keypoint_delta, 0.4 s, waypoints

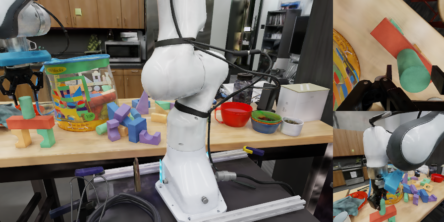R -493 245 707, 0 100 1, -70 0 -72, 57. Camera 421, 0 37 93, 100 0 0

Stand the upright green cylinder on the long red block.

R503457499508500509490499489
